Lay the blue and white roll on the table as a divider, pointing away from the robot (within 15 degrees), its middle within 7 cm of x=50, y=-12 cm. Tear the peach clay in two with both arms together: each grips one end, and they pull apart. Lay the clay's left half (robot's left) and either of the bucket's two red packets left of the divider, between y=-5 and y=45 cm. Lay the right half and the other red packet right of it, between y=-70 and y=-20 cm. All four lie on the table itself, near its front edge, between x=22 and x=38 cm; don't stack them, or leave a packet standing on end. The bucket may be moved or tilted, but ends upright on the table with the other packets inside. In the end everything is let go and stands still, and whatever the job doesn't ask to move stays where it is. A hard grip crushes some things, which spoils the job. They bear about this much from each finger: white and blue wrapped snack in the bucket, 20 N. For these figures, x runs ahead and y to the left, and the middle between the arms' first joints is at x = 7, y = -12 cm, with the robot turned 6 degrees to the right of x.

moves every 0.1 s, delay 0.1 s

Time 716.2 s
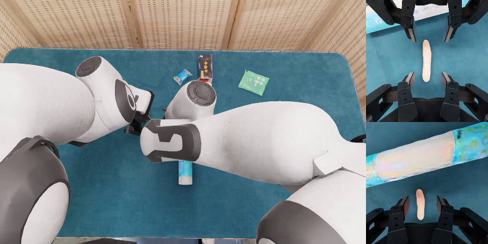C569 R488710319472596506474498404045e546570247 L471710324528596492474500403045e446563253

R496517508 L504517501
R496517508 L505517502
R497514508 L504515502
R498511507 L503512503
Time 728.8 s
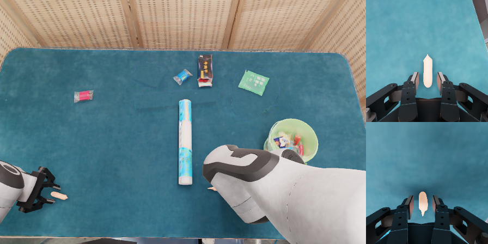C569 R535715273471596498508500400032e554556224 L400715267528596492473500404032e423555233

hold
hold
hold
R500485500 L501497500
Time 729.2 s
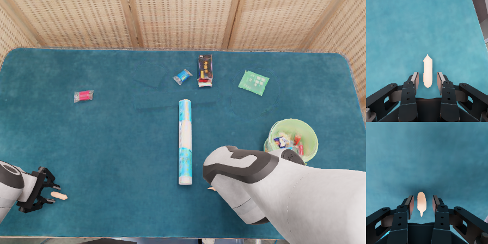C569 R535715272471596497508500400032e554555223 L400715267528596492473500404032e423555233

R501470500 L501495500
R501456501 L500493500
R502458501 L501493500
R509456503504496499500 L501492499
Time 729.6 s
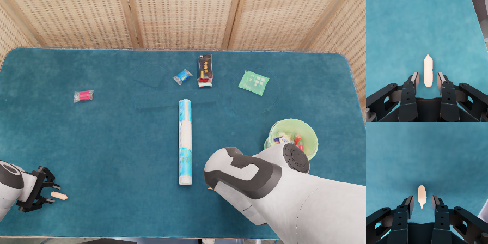C569 R535709273470595495509497400032e554553215 L400715268527596492473500404032e423555232

R515457505504491499500 L500491499
R520457508504488499500 L500491498
R528462515505484500530 L499489498
R535467520506480500530 L499488498
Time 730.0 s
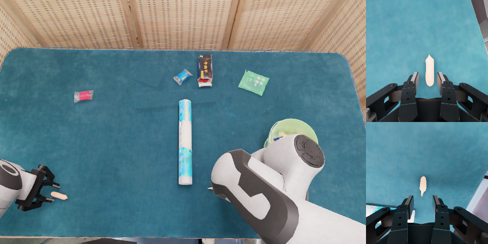C569 R537696273472596495518500402032e552551198 L400713268527596492472500404032e423554230

R537475524506476500529 L499487498
R537482527506473500516 L499487498
R536487528506472501500 L499487498
R534490528505471501500 L499487498
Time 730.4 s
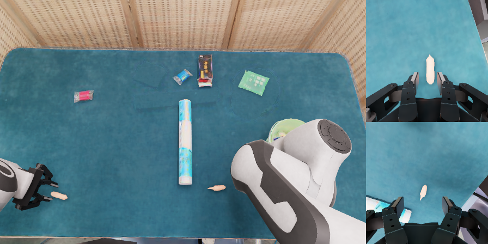C569 R547688277475597494540505409062e552551191 L400710269527596492472500404032e424553226

R533492529505471501500 L499487498
R532494529504471501500 L499487498
R532496530504471501500 L499487498
R532498530504471502500 L499487498
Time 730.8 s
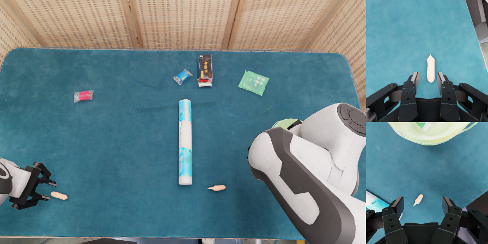C569 R557683282479598494564509424062e554551192 L400707269528596492472500404032e424552221

R532499531504471502500 L499487498
R533500531503470502500 L498487498
R533500531503470501500 L498487498
R533500531503470501500 L498487498
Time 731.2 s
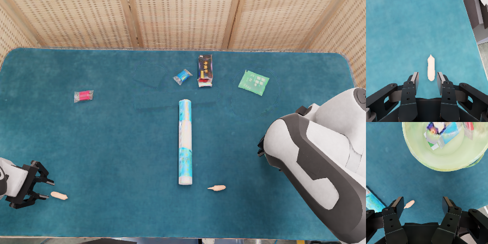C569 R566679287482598493583511445062e556551195 L399704270528596492472500404032e425552217

R533500531503471501500 L498487498
R534500531503471501500 L499487499
R535500531503470501500 L499486499
R535500531504470501500 L498486499
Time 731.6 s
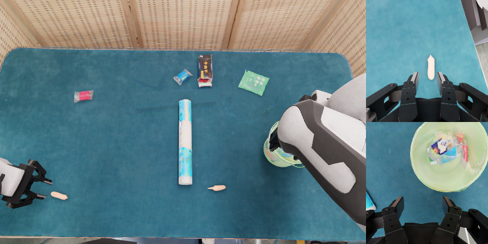C569 R574676293486599493595511471062e558551199 L399701270528596492473500404032e426552213

R536500531504470501500 L498486500
R536500531504470501500 L497487500
R537499532503470501500 L497487500
R538499532503470501500 L497487500
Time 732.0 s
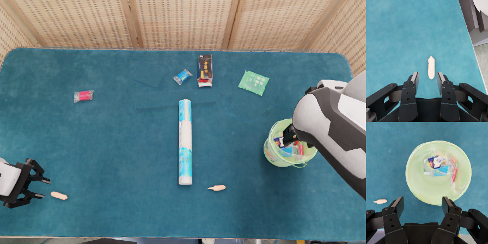C569 R583673298489599494599511500062e560551202 L399698270528596493473501404032e427551209

R540500533503470501500 L497486501
R539503533503472501500 L497486501
R531506528502478501500 L496488501
R523516523501484501500 L496490501
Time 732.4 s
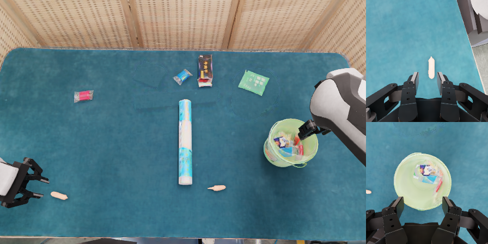C569 R593669304491600496596509527062e563552206 L399696270529596493473501404032e428551206

R517524519500489501500 L495492501
R513528517500491501500 L495493500
R513528517500492501500 L495494500
R513526517501493501500 L496494500
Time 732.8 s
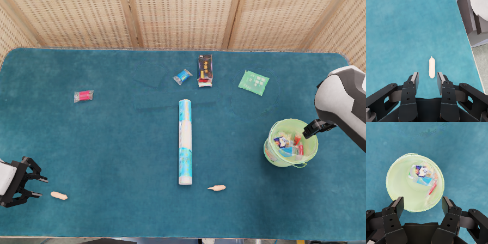C569 R596672306492600495593509536062e564552210 L399694270529596493473502404032e428552204

R513524517501494501500 L496494500
R513522517501495501500 L496494500
R513522516501495501500 L496494500
R513522516501495501500 L495494500
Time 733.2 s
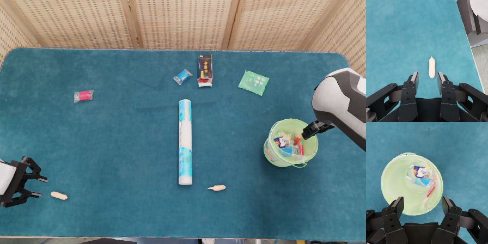C569 R597675306492600495592510539062e566553213 L399694270529596493473501404032e429552203

R512520515502495501500 L495494500
R511517515501496501500 L495495500
R510515514501497501500 L496496501
R509513514501497501500 L498497501
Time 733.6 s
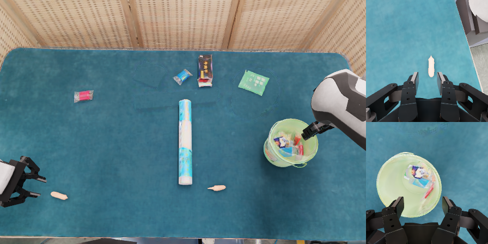C569 R598677307492600495591510541062e566553215 L399693270528596493473501404032e429552203

R509513514501497501500
R509513513501497501500
R508513512
R504512508
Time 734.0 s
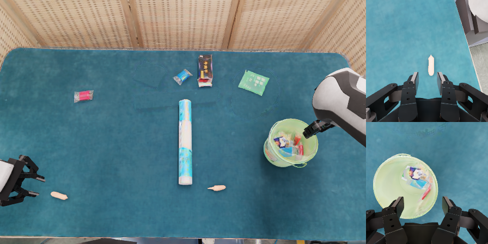C569 R599678309492600496590509542062e567554216 L398692271528596492473500404032e429552203

R500509505
R496505502
R495500500
R496497499
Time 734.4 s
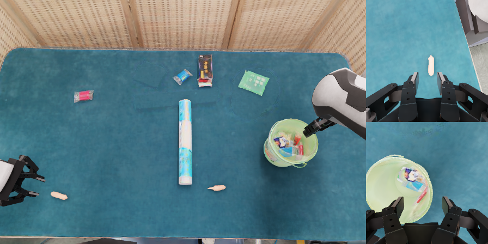C569 R601681311492600495589510544062e569555220 L398692271528596492473500404032e429552203

R497495498
R498495498
R499496497
R499496497
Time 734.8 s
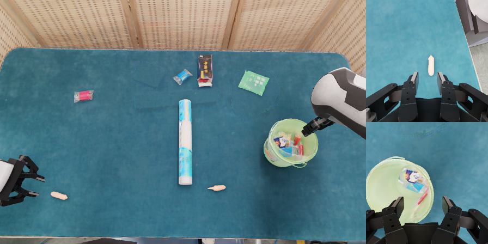C569 R600681311491599495590510543062e569555221 L398692271528596492473500404032e429552203

R499496497
R499496496
R499498496
R499499495
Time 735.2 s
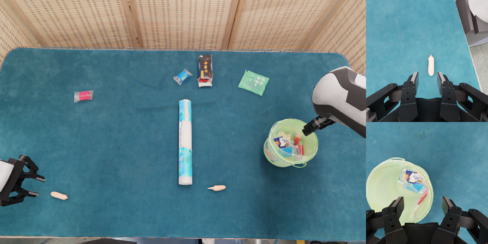C569 R600680311491600496590510543062e569555220 L398692271528596492473500404032e429552203

R499501495
R499501496
R500501498
hold
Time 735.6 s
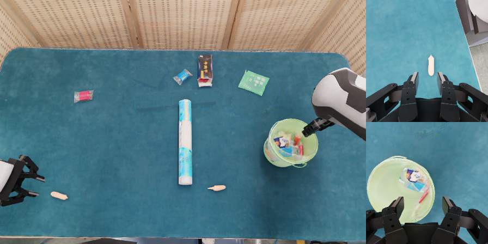C569 R600680310491600496590510543062e568555219 L398692271528596492473500404032e429552203

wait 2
R506504506
R512508511
R512515511
R510523511
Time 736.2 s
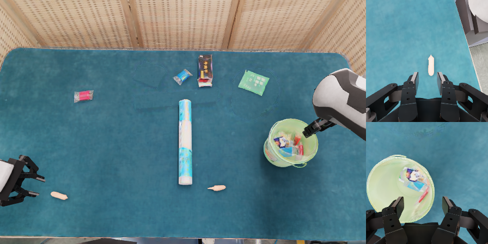C569 R601680310491600496590510543062e569555219 L398692271528596492473500404032e429552203

R507530512
R505535512
R504532511500500500468
R504527510500500500468
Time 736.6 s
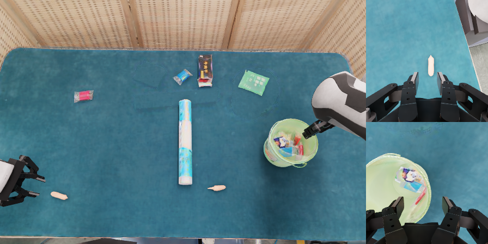C569 R602685310491599496590510543061e570556222 L398692270528596492473500404032e429552203

R503520510500500500470
R503514509500500499485
R503511510
R503510510
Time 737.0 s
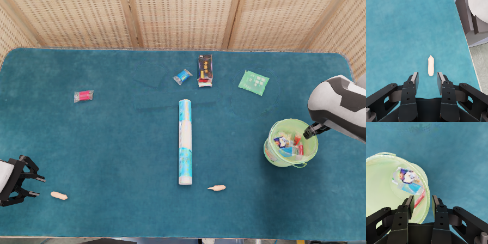C569 R602689310491599495590510543030e571557225 L398692270528596492473500404032e429552203

R503510509
R503511509
R503511509
R502511508
R502509508500500500470
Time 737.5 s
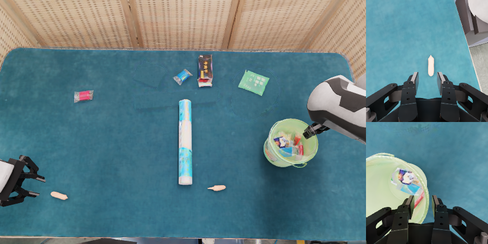C569 R602690311491600496590510543030e571557226 L398692270528596492473500404032e429552203

R502507508500500500470
R502506508500500500472
R502506508500500500487
R501506507500500500493
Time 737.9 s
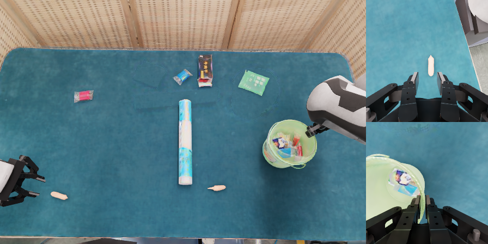C569 R603691311491600496590510543008e572557226 L398692270528596492473500404032e429552203

R501506506500500500493
R500505504500500500493
R500505503
R499505502
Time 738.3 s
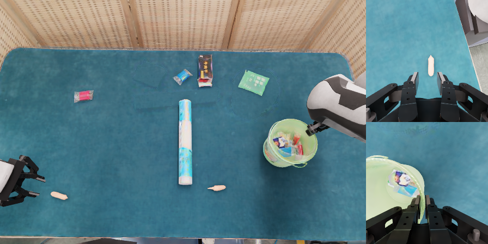C569 R603691312491600496590510543008e572558227 L398692270528596492473500404032e429552203

R499505502
R499505502
R494489498504500494493
R489472494509500488493
R484466489513500482493
R478461480515500479493
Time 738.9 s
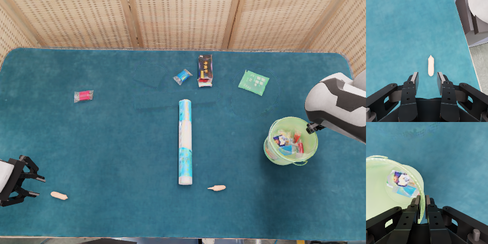C569 R603690314496600500590504544007e571557225 L398692270528596492473500404032e429552203

R473461472516501479493
R472463468517501479493
R479471470512501485493
R487479475508501491493
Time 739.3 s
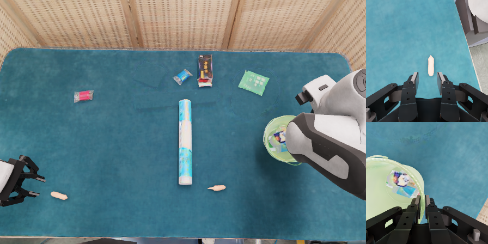C569 R598683313514598512588482543008e565553215 L398692270528596492473500404032e429552203

R502490485500500501493
R514498496494501508493
R519504500491504512493
R519508504490507514493
